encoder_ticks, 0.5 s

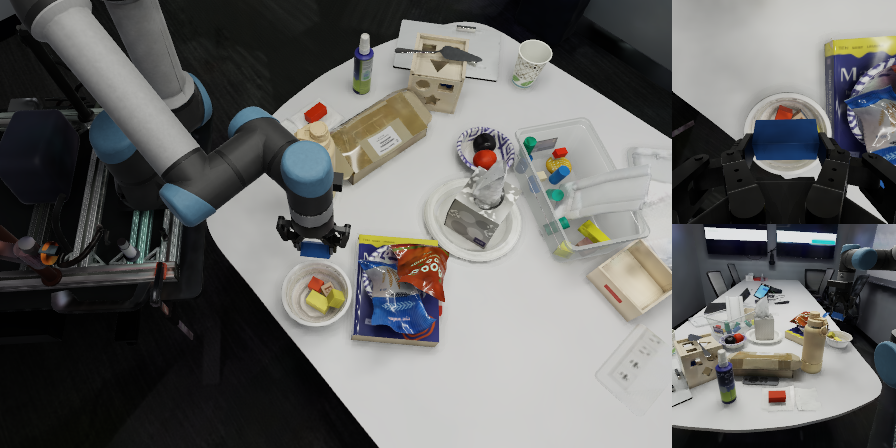R joints -229 -87 116 -118 -90 -128, 406 -265 206, 1 1 -100, 98 -20 1, 55. Camera 421 -687 1116, 3 46 -89, 100 -6 0
-562,1055,3364,702,1029,593,55

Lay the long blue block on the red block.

-372,888,3285,944,1024,599,15
